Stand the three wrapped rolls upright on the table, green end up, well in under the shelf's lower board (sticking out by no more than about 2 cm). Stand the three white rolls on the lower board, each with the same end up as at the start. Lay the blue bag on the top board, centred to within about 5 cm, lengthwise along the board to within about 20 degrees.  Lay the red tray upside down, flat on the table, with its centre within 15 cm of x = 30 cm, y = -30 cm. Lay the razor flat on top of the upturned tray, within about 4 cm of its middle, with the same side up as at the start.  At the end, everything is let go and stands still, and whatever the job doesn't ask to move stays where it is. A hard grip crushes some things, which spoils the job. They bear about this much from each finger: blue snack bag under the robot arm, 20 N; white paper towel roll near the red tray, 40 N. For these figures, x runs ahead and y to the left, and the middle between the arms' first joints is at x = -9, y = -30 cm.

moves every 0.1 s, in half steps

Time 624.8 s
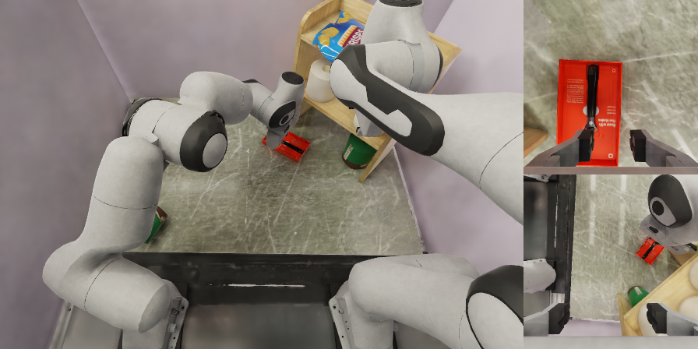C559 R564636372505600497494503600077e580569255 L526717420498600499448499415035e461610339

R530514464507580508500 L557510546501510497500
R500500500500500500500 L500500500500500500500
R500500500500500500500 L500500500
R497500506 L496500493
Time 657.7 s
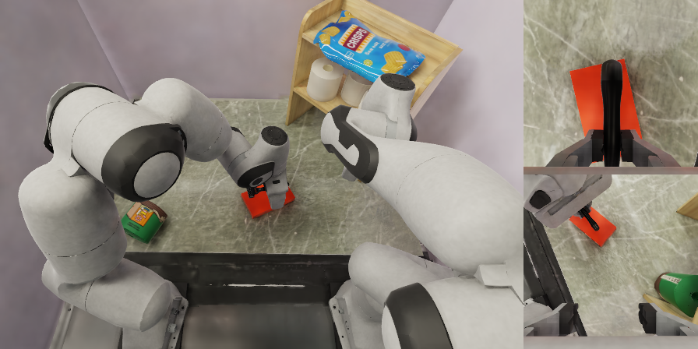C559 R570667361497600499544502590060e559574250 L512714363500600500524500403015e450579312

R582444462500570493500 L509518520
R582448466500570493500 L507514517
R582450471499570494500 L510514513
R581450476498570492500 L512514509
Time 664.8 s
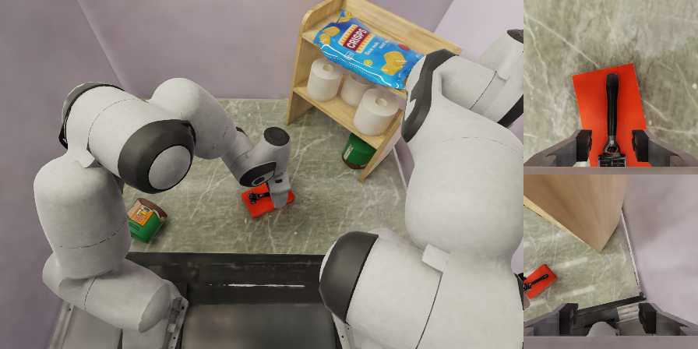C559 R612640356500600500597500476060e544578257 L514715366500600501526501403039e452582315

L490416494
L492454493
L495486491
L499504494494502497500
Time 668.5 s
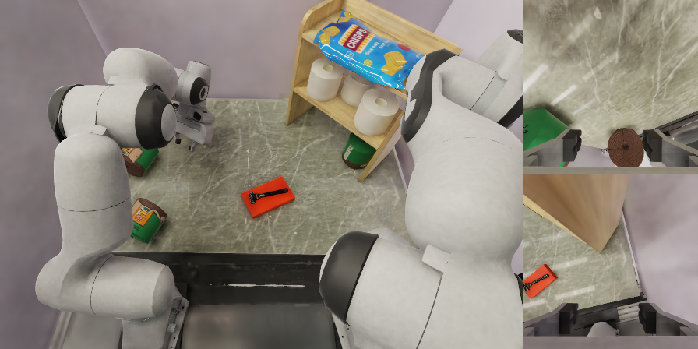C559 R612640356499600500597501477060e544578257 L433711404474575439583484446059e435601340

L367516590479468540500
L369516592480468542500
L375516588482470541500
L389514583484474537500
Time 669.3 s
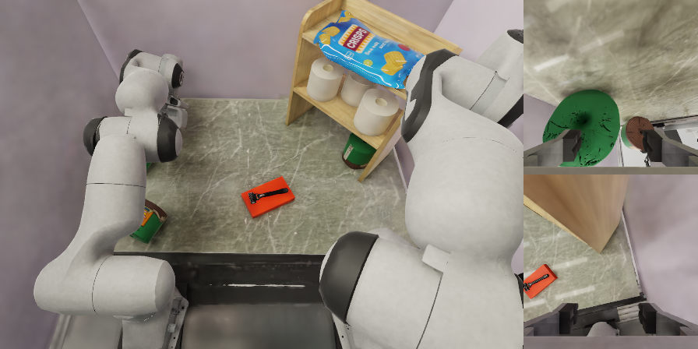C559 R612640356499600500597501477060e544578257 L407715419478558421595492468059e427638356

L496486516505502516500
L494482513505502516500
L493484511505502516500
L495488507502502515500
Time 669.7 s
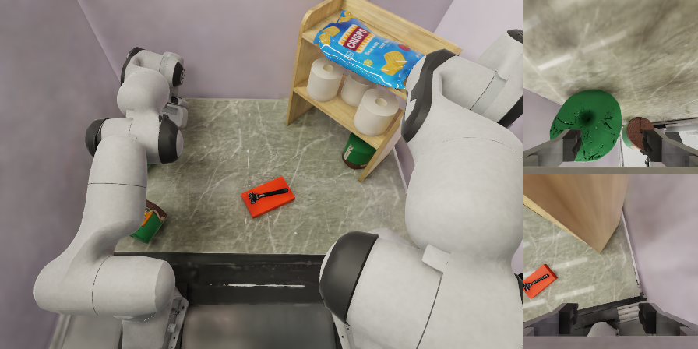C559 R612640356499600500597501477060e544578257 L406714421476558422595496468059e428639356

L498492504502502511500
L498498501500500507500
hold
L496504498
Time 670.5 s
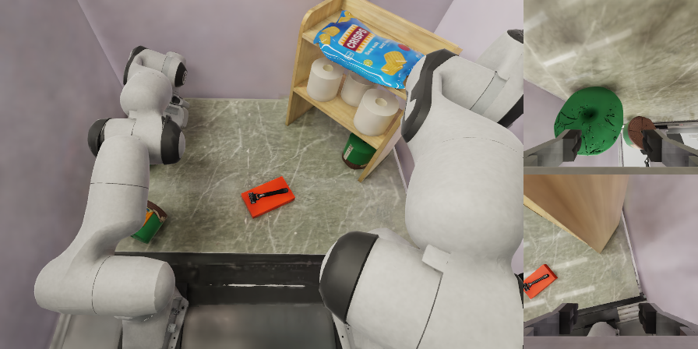C559 R612640356499600500597501477060e544578257 L406713421473557422595500467059e429640356

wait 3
L496520486501504497500
L494538473501508497500
L490556462501512497500
L490558450499514498500
L495534452499512498500
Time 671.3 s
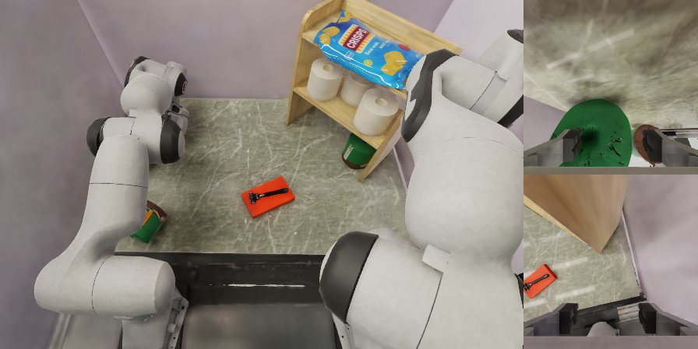C559 R612640356499600500597501477060e544578257 L404723418470557424593501464059e429638356

L501510458499508498500
L504492467501506497500
L507484475
L507484480
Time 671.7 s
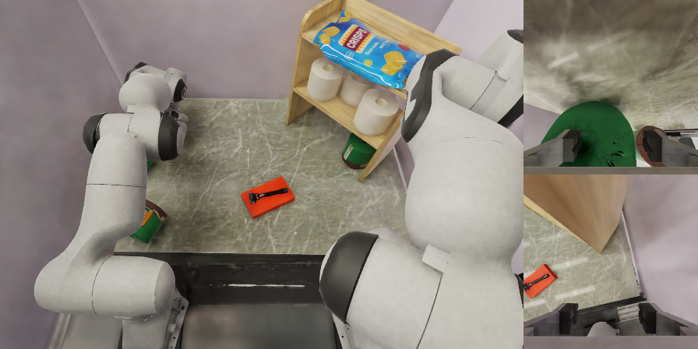C559 R612640356499600500597501477060e544578257 L403724415469556423593500462059e429634355

L506488483
L506492483
L506494483
L504496479
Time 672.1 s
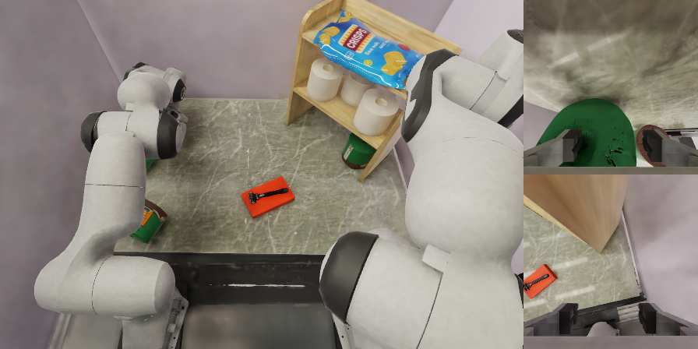C559 R612640356499600500597501477060e544578257 L403724414469556423593500462059e429632355

L503494477
L503494473
L501494469
L499494466
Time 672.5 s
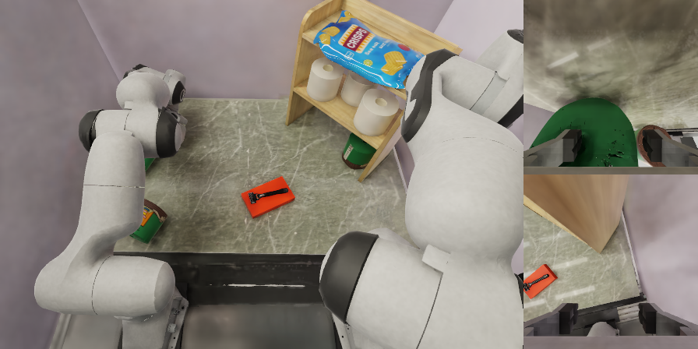C559 R612640356499600500597501477060e544578257 L402725412469556424592499462059e429630354

L498494464
L501492469
L501492474
L502492480
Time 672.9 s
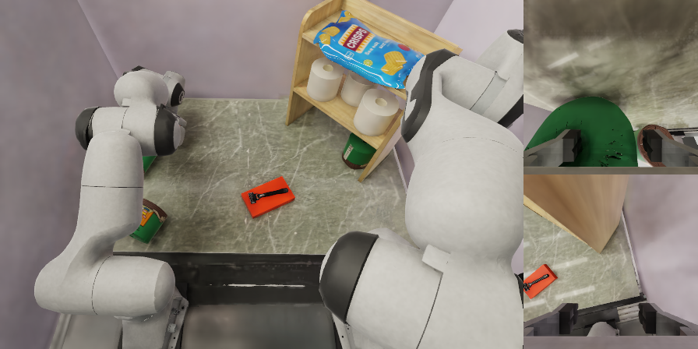C559 R612640356499600500597501477060e544578257 L402724410468557424592499461059e429627353

L503494482
L503494482
L503498482
L503504482
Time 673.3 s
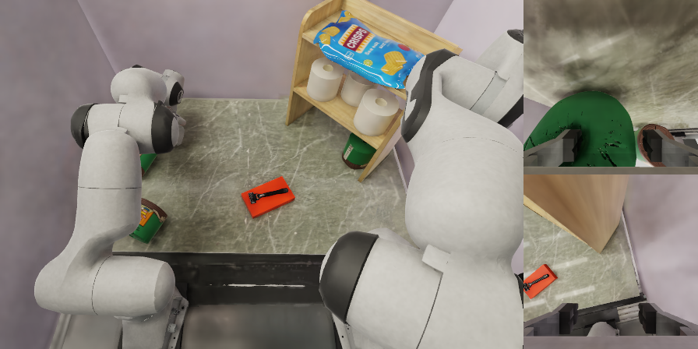C559 R612640356499600500597501477060e544578257 L402723409468558425592500461059e429624352

L504508486
L502508492
L499506498
L498502504
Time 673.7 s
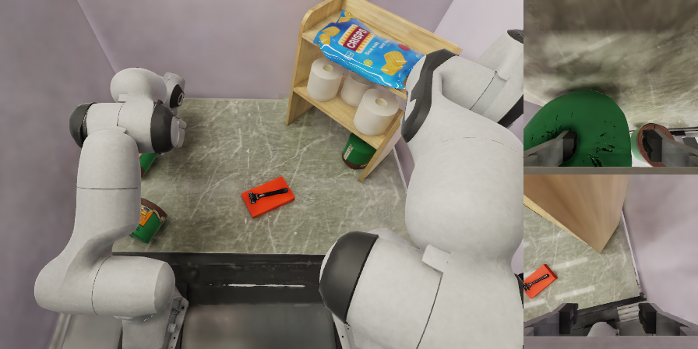C559 R612640356499600500597501477060e544578257 L402724407468557424592499461059e429623352

L500502507
L500502507
L500502507
L500502507
L499502505
L499502505
L499504503
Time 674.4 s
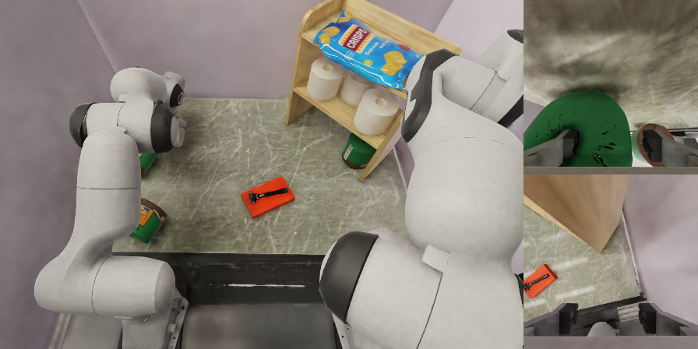C559 R612640356499600500597501477060e544578257 L402723408468558425592500461059e429623352

L498504501
L498504501
hold
hold
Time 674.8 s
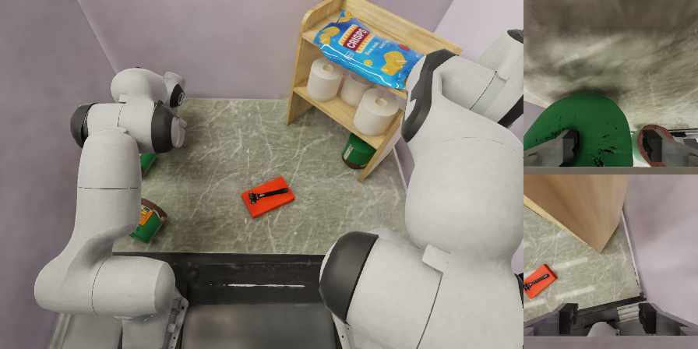C559 R612640356499600500597501477060e544578257 L402724408468558425592500461059e429624352

L499500498498500501491
L499498498500500500491
L499496498500500500481
L499498498500500500481
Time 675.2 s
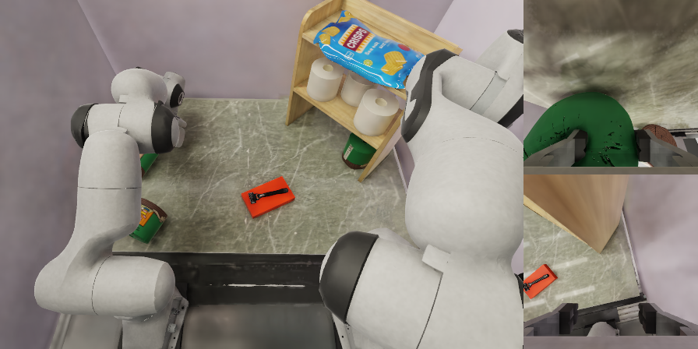C559 R612640356499600500597501477060e544578257 L402724408468557425592500461038e429624352

L499500498500500500481
L501500497500500500481
L501500497500500500491
L501500497500500500491
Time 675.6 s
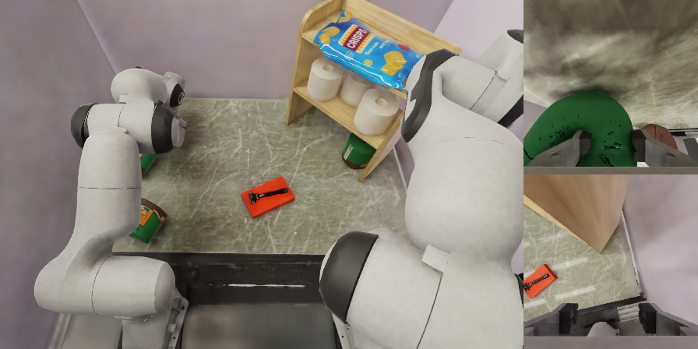C559 R612640356499600500597501477060e544578257 L402724408468557425592500461034e429624352

L501486497500500500491
L501470497
L501456497
L501442497
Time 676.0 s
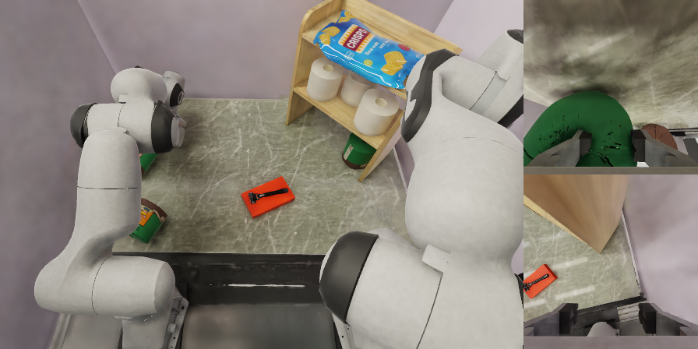C559 R612640356499600500597501477060e544578257 L402722408468558425592500461034e429623352

L500444496
L501454495
L500468493
L501478490
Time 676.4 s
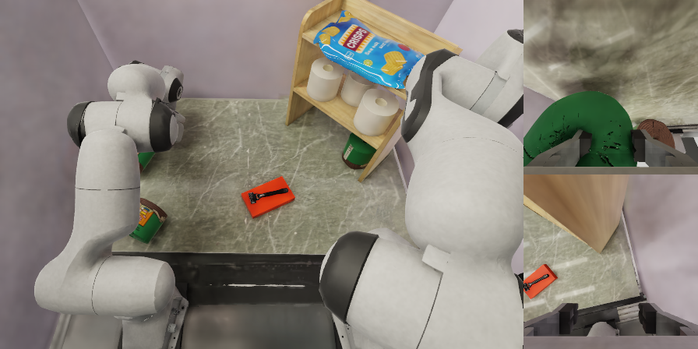C559 R612640356499600500597501477060e544578257 L402718409468558425592501462034e429621351

L500482488
L500482488
L501482490
L501484495
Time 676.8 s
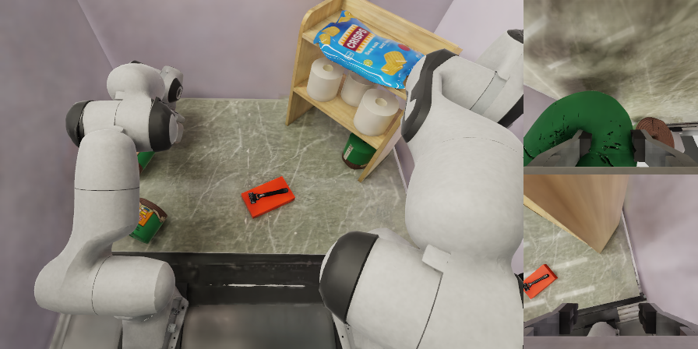C559 R612640356499600500597501477060e544578257 L402717408469558425592500462034e429620351

L501488497
L502494499
hold
L501504502
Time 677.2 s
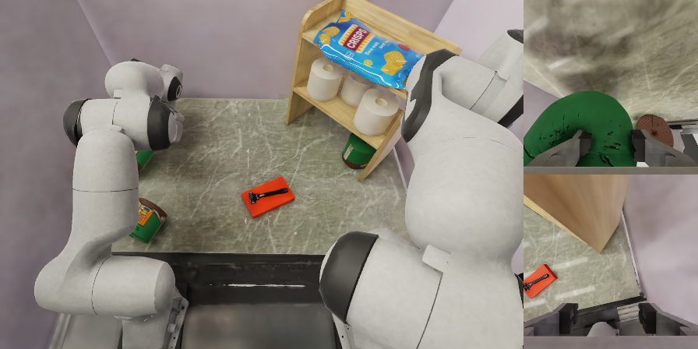C559 R612640356499600500597501477060e544578257 L402716408468558425592500461034e429618350

L501504502
L499504503
L498504504
L498504504
L498504504
L499504503
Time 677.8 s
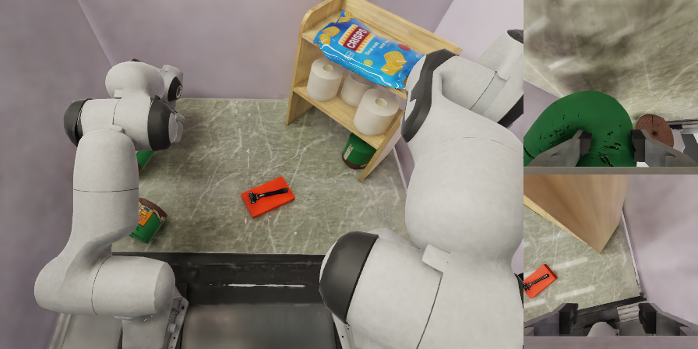C559 R612640356499600500597501477060e544578257 L402716407468557425592500461034e429618350

L499504503
L500504504
L540494505511502491490
L577486506522506485490
L622472503533508477490
L652456495540506470490
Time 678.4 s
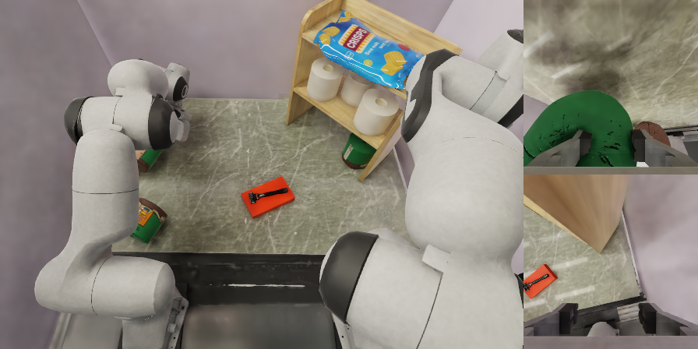C559 R612640356499600500597501477060e544578257 L411716411468566432590498456034e431614348

L665442486544504468490
L665436478545502467490
L661438474545502467490
L656444474545500467490
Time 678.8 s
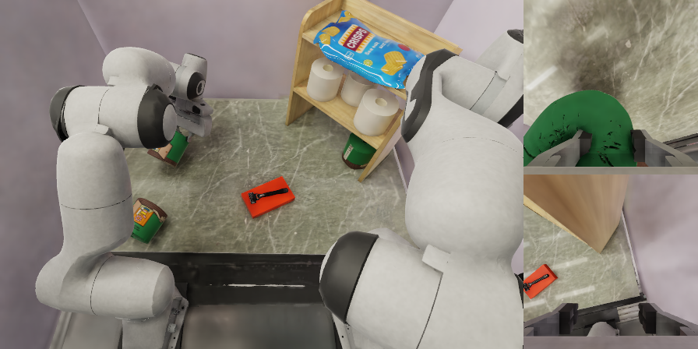C559 R612640356499600500597501477060e544578257 L436709412477584451585493448034e435599339

L654450475546500469490
L654454475544500468490
L656460479544500468490
L657464481544498468490
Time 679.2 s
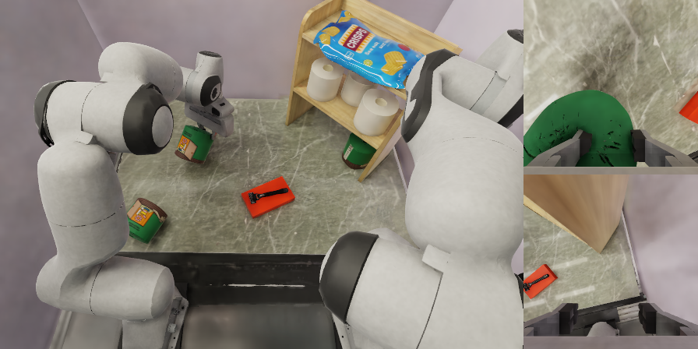C559 R612640356499600500597501477060e544578257 L460705412489595472581492441034e438590330

L658470482545498467490
L657472483545498467490
L655478484544500465490
L653482485543500466490
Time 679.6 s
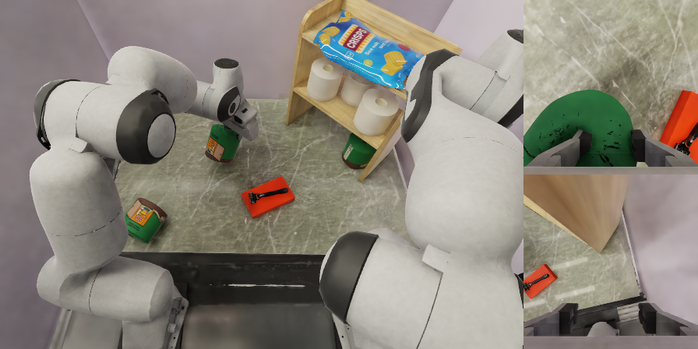C559 R612640356499600500597501477060e544578257 L484703412505600495576493435034e442586325

L653486488543500466490
L652490491542498464490
L654494494542498464490
L656500498541498463490
